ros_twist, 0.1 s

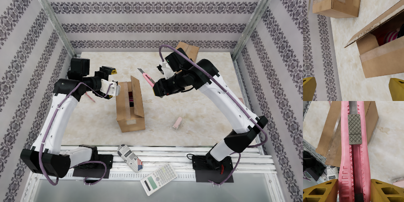R 234 -33 313, 21 52 -83, 48 -79 -38, 34. L 297 181 289, 54 -53 -65, -68 17 -71, 80. Camera -173 -6 934, 50 1 -87, 1 -100 -1

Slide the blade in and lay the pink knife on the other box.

right_twist: {linear: {x: 0.082, y: -0.083, z: 0.001}, angular: {x: -0.04, y: -0.59, z: 1.15}}
right_gripper: {position: 0.000}
left_twist: {linear: {x: -0.047, y: -0.075, z: 0.111}, angular: {x: 0.06, y: -1.05, z: -0.33}}
left_gripper: {position: 0.086}
